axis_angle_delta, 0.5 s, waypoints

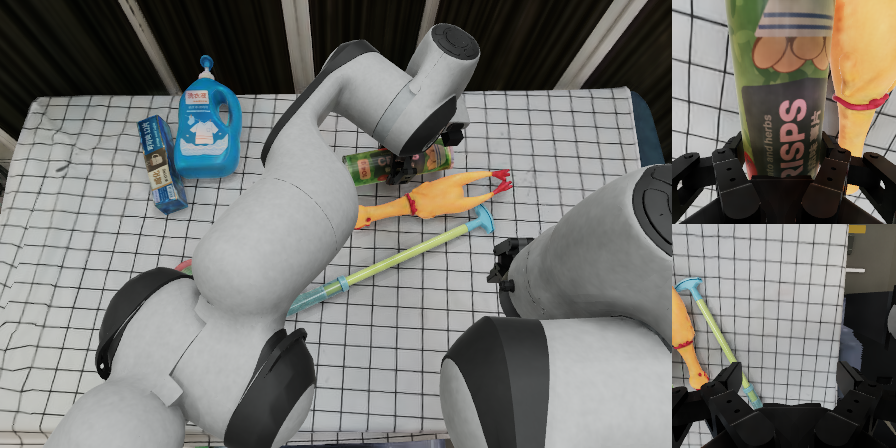R 332 -235 310, 1 -2 -100, -100 -2 0, 85. L 668 -132 72, -1 17 -99, -98 -20 -2, 59. Camera 241 -44 852, 36 2 -93, 2 -100 -1

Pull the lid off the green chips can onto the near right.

right position: 2.1 4.6 -0.3; rotation: 0.74 0.38 -0.56 0.7
left position: -4.8 5.7 5.1; rotation: -0.96 0.11 -0.27 6.5; gripper: 2.0
